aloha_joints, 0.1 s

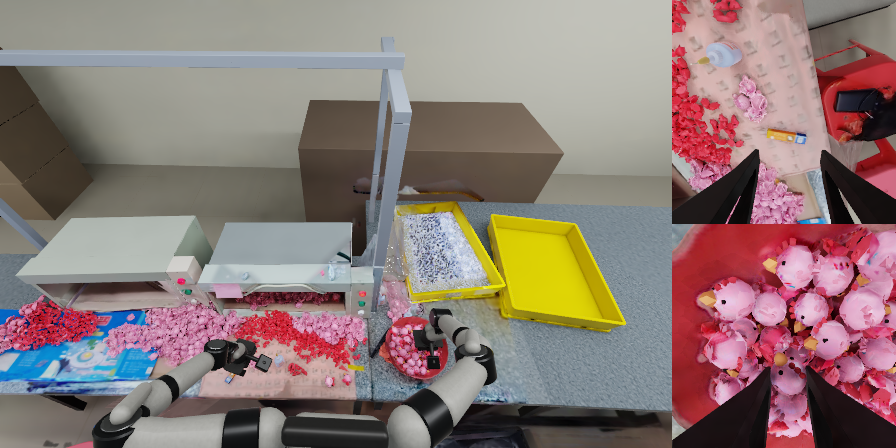R joints -67 43 -93 -62 -74 -47 -7, 394 -322 53, 0 0 -100, -4 100 1, 27. L joints -80 91 -101 -119 -10 6 -53, 262 325 165, 0 0 -100, -97 25 0, 49. Camera -105 -12 1255, 69 4 -72, 4 -100 -1
[-1.396, 1.580, -1.760, -2.076, -0.176, 0.100, -0.930, 0.54, -1.162, 0.748, -1.629, -1.088, -1.300, -0.823, -0.116, 0.30]

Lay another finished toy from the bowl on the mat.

[-1.396, 1.580, -1.760, -2.076, -0.176, 0.100, -0.930, 0.56, -1.244, 0.795, -1.646, -1.162, -1.253, -0.868, -0.144, 0.25]
